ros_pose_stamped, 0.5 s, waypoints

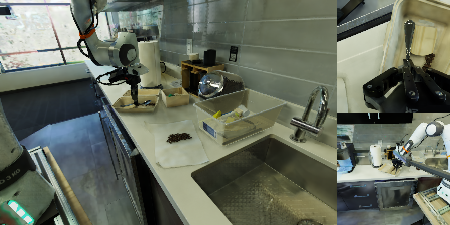R 531 298 52, 3 6 -100, 60 79 7, 7. Camera 82 -434 418, 61 65 -46, 71 -70 -5
pose: {position: {x: 0.5313, y: 0.2977, z: 0.0519}, orientation: {x: 0.319, y: 0.947, z: 0.034, w: 0.002}}
gripper: {position: 0.0068}

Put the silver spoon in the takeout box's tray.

pose: {position: {x: 0.5401, y: 0.3014, z: 0.0216}, orientation: {x: 0.319, y: 0.947, z: 0.039, w: 0.006}}
gripper: {position: 0.0273}
